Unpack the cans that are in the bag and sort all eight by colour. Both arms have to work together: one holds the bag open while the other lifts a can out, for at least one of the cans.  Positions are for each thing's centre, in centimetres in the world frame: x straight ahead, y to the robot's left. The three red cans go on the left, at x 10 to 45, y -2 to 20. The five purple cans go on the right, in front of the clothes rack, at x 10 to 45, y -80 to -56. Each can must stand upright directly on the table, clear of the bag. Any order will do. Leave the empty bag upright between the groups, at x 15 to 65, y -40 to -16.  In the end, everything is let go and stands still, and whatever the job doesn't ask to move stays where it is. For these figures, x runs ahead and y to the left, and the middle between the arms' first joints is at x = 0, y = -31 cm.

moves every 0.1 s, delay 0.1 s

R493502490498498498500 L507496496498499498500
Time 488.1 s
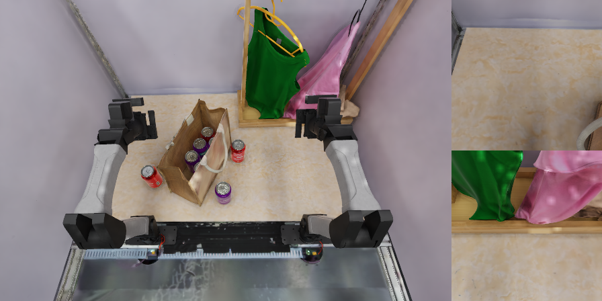C560 R573683374501569573600497501073 L417681374499566576600498503074

R487504481495496497500 L514491492497497496500
R474505465493491495500 L526480489496497494500
R464508451489488493500 L537476484494497494500
R453512438487484492500 L548473482493497495500
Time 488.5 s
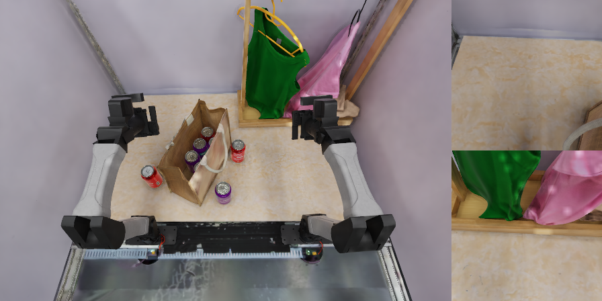C560 R567680370498567574600495508073 L422673375502562579600494502074

R449516432485482492500 L553475483491497497500
R447519430485481492500 L560488486490499500500
R448521431486481492500 L564500488489500504500
R446521435488481493500 L560517491489501508500
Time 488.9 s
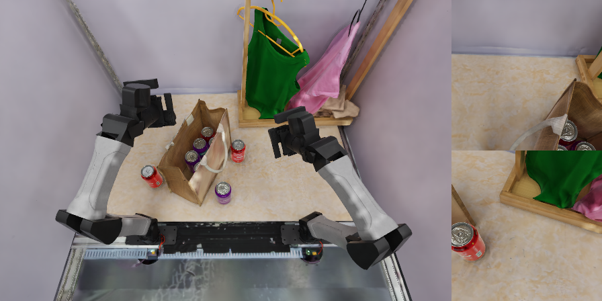C560 R545678352481571568593491535073 L444657373512557581599487494074

R445520440491482494500 L554527496490501510500
R451519450493485496500 L534535498490499510500
R456520461495489496500 L520535499491498510500
R470522474495494495500 L505527499492497508500
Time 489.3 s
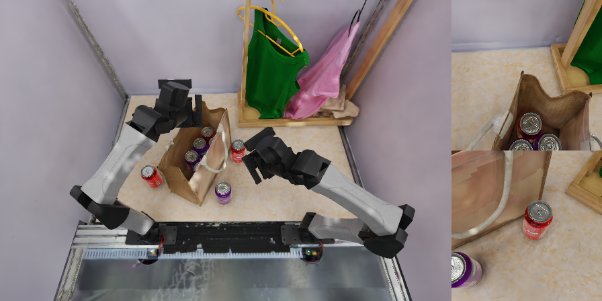C560 R524681333464574557579492561073 L464660373516561577599491487074

R479522483496497495500 L498520498494496507500
R490517492498500496500 L496517497494497506500
R496513497498501496500 L496516496494497505500
R500512500499502496500 L497516496494498505500
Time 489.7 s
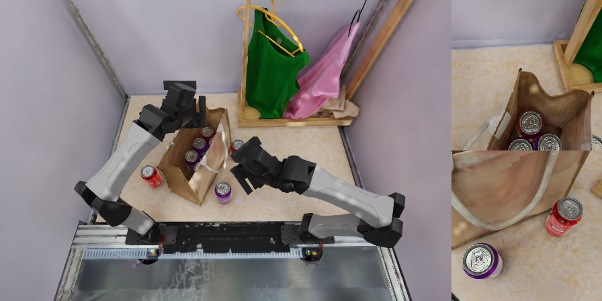C560 R517683327462576553575492566073 L465662373513562577599493489074

R500513500498502496500 L497516496494498505500
R501512500498502496500 L498515496495499505500
R500512500498501496500 L498510497496499503500
R501511499499501496500 L498505498
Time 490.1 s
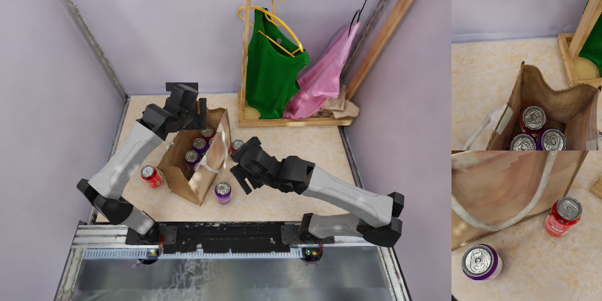C560 R517684328463576553576492565073 L465665372510566575599496490074

R501509499 L499502499
R502507499
R502504500
R501502500
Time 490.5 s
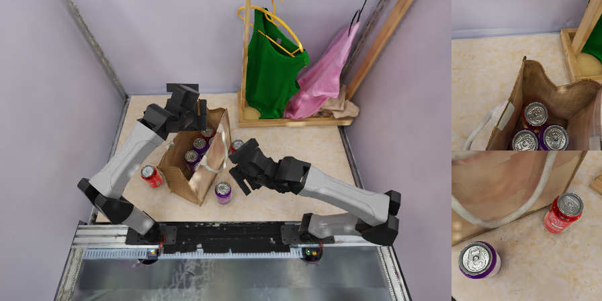C560 R517686327465578553576490564073 L465665372509567574600497491074

hold
hold
R486502501501501504500 L507505510503500499500
R472504501502501509500 L513510519505499498500
R457511499502500511500 L518526528506499498500
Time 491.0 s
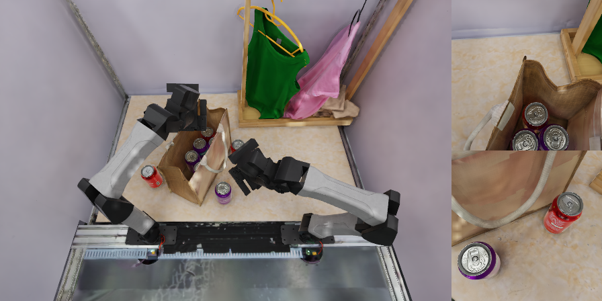C560 R516687327465577553576491564073 L465666372509567574600497491074

R450516497503500512500 L522541535506499498500
R450518497503500511500 L521551537505499499500
R453519498503500511500 L520550540506498498500
R461518500502501510500 L516546539507498497500
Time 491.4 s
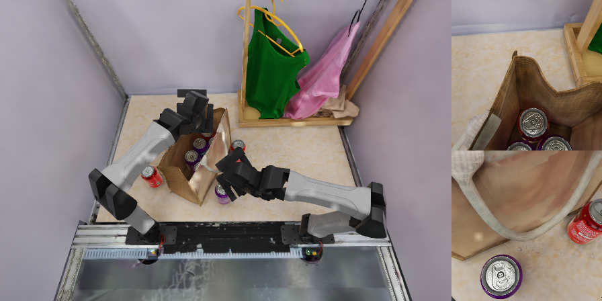C560 R503695325460575553575494565073 L469680379506567574600499493074

R466518502502501509500 L512543537507498497500
R474519503502500507500 L508540531507499497500
R479520503502500506500 L504538529506499497500
R485518504501500505500 L500533522505499498500
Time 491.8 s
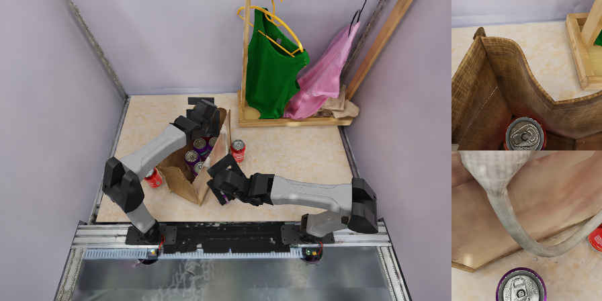C560 R495704325457572554576497565073 L473696386505567574600499494074

R488516504501500504500 L498529517503499499500
R490513504501500504500 L498518513
R492512504501500503500 L498509511503500499500
R492511505 L498503509503500499500
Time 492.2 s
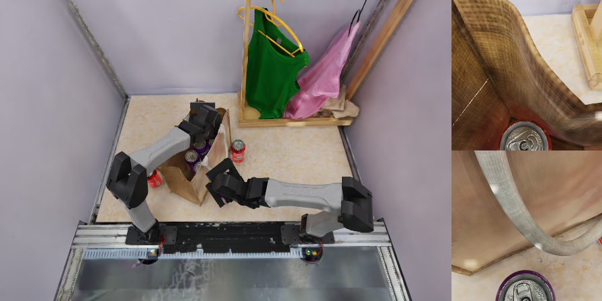C560 R493710325456572554576497565073 L473705389504567574600499495074

R492510505 L497503508503500499500
R494512504 L496503507
R497513503500499501500 L496504507
R498509503 L497509507
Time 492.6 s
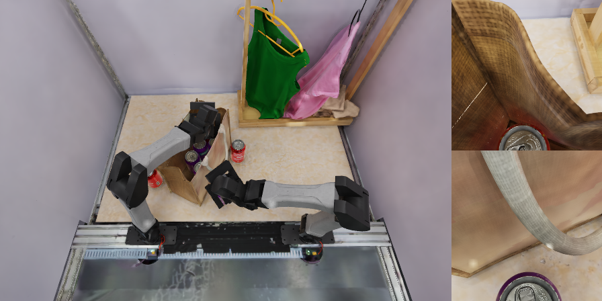C560 R492715326456571554576498565073 L473705390505566575600498495074

R497503503 L499514507
R496499503 L501519507
R497498503 L501523506
R498499502 L500522504
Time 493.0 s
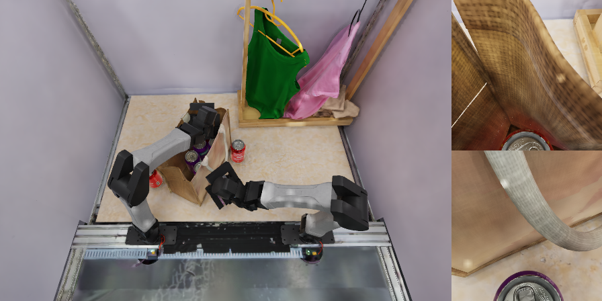C560 R492717326456571554576498565073 L472708392504565576600498496074

R498499502 L500519504
R498499501 L501515504
L500518502
L499516500
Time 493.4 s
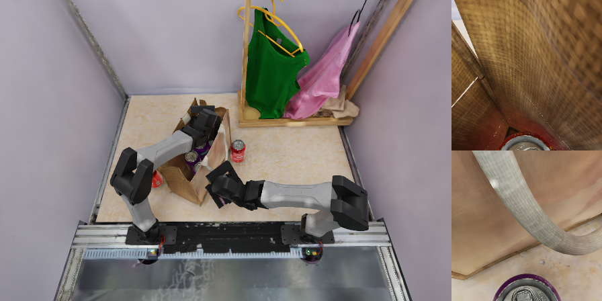C560 R492717327455571555576498565073 L473713394505563577600498496074

L498513498497502501500
L498512496497502502500
L497512496496502502500
L497512496496501502500
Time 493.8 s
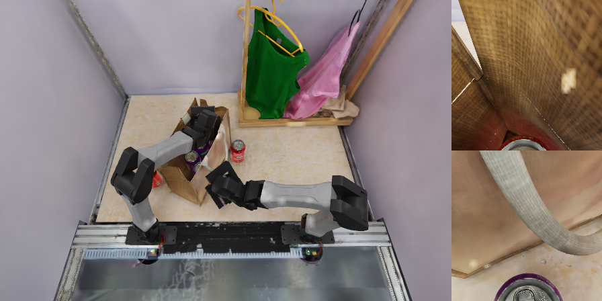C560 R492717326455571554575498566073 L473713394505562578600497496074

L497512495496501502500
L498512495496501502500
L498511495496501502500
L497511495496501502500
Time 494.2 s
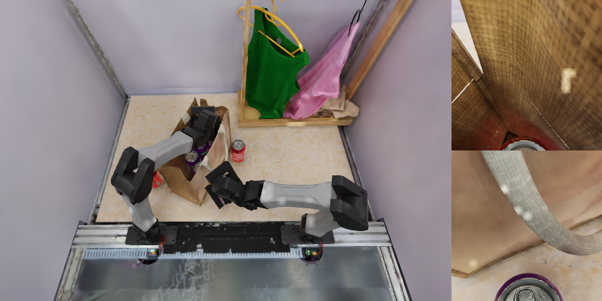C560 R492717326455571554575498566073 L473714395505562578600497496074

L497510495496501502500
L497510494496501502500
L497510494496501502500
L497509494496500503500
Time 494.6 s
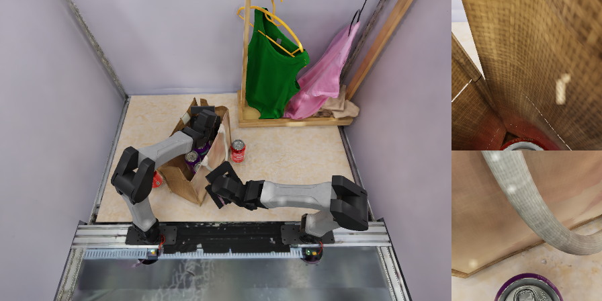C560 R492717326455571554575498566073 L473714395506562578600497495074

L497509494497500503500
L497509494497500503500
L497509494497500503500
L497509494497500503500
L497509494497501502500
L497509494496501502500
L497509494496500503500
L496509494496500503500
L496509494496500503500
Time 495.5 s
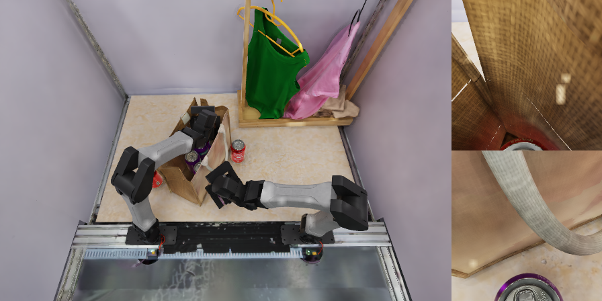C560 R492717326455571554575498566073 L473714395506562578600496495074

L496508494496500503500
L496511493496500503500
L495514491496500503500
R501500500500501500473 L495514491496500503472
R501500500500501500473 L495514491496500503472
R500501500500500500483 L494513490495500503483
R501501500500500499484 L494513490495500503484
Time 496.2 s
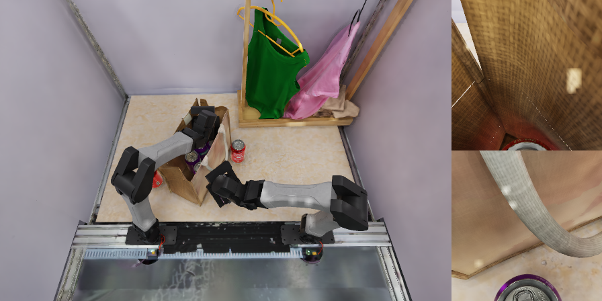C560 R491716326455571554575498566062 L473714395506561579600496495063

R501501500500500499484 L494513490495500503485
R501501500500500500484 L494513490495500503485
R495482503502501503490 L497491496500499501490
R490465506504501507490 L500468503504499499490
R498460506503503506490 L499458503505499499490
R505459506502504505490 L499448503505499499490
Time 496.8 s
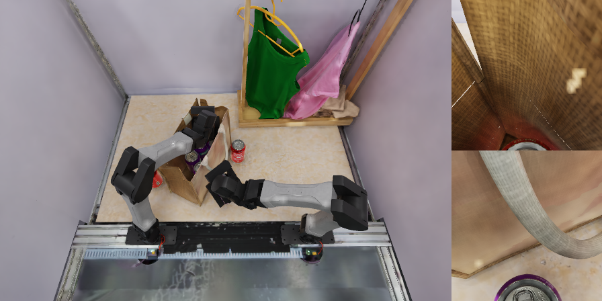C560 R491715327455572554575498566062 L473714395506561579600496495063

R523466508501507502490 L499434504508499499490
R539471509500510500490 L500420505510500498490
R550475512500512500490 L501405506514500496490
R554478514500514500490 L503391506518500494490
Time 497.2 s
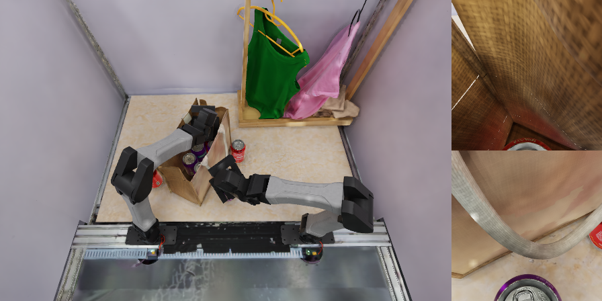C560 R497709329460573555579497561062 L471713392503568574600503494062

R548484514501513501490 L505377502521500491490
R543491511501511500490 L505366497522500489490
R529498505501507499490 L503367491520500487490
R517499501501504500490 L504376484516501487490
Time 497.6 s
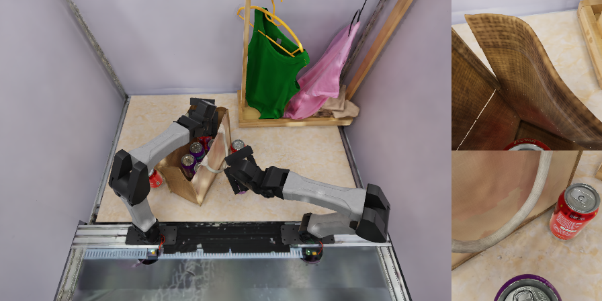C560 R510704333467573559586498551062 L470699391502568573600505493054

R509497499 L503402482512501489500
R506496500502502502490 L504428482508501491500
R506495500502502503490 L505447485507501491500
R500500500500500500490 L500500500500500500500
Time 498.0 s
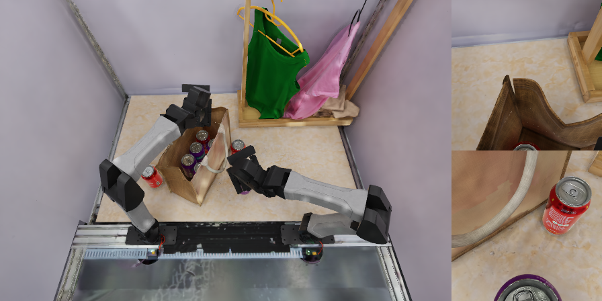C560 R512705333469575559586497550062 L468682388504566575600503492046

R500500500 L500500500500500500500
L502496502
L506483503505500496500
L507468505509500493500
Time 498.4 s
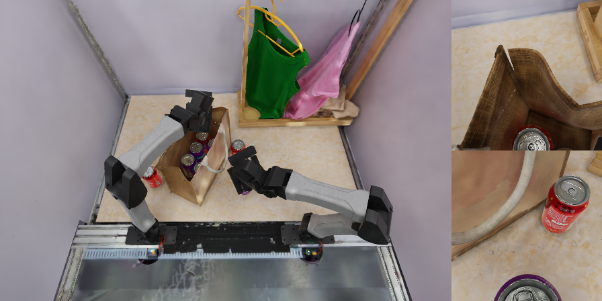C560 R512705333469575559586497550062 L467690385500573568599509491046

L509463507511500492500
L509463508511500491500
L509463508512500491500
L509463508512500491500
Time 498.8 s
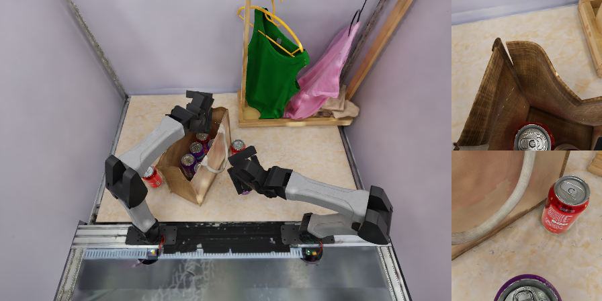C560 R512705333469575559586497550062 L466690385499574567599510491046

R512497505501504500490 L514457505516498486529
R525494508501507500490 L519452501519497481529
R543491516501513500490 L513455488515497484516
R556489519501516500490 L507467475507499490500
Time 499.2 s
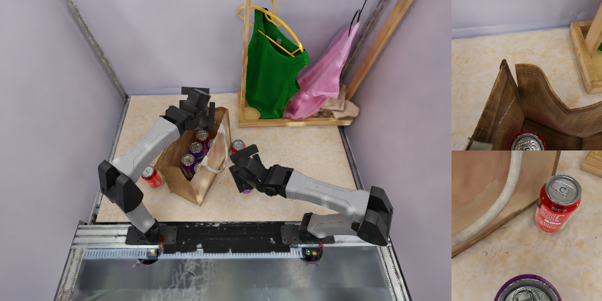C560 R516704335472575560589497546062 L468681385506566575600501492076

R568489524501519500490 L497472468501500496500
R573491525501520499490 L488472465497500500500
R577492527500522499490 L484465465496498500500
R577492528500522499490 L485456467497497498500
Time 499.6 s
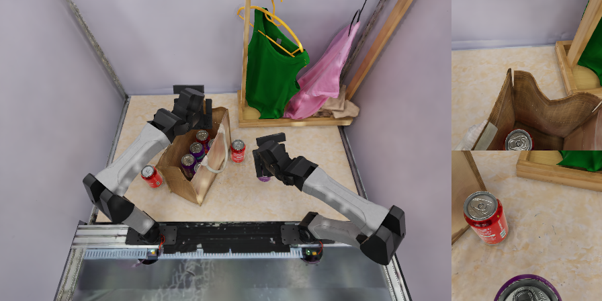C560 R537699346488573568598498519062 L469669378511561579599494490074

R577491530501523500490 L490466472497494496500
R576488531502522500490 L493483476495492497500
R575484534504522501490 L496510483491492500500
R574481540506522501490 L497526490489492504500
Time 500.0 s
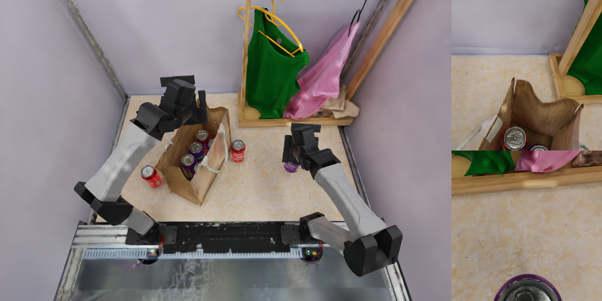C560 R566699355513574565599496484062 L468655372514558580599487492074

R574480545508521500490 L497527496491493505500
R575480549511520500490 L498523499493494505500
R571484549513517499490 L499518499495495505500
R567487549514515498490 L498516499496496504500
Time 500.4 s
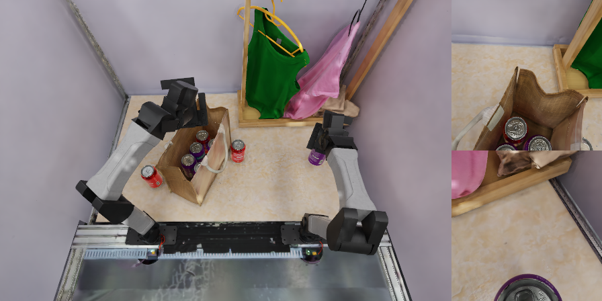C560 R593699364533576556589496454062 L467658371511563577599487496074

R552497543513510497490 L499515499496497504500
R540505538512507497490 L498514500497497504500
R522512528510502497490 L499514500497497504500
R511517520509500498490 L499512499497498504500
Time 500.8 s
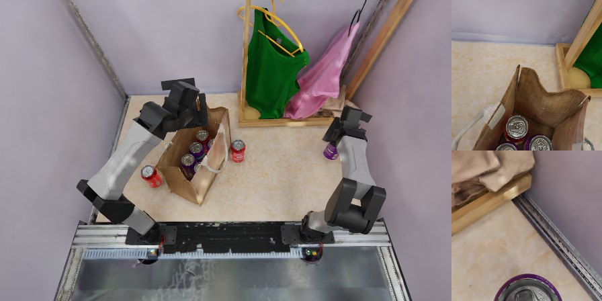C560 R610704372542574553580496440062 L467659370509563577599488498074

R503520513507498498490 L498509499498499503500
R501522509505498499490 L498505499
R500520507503498499490 L499502499
R500518506503498500490
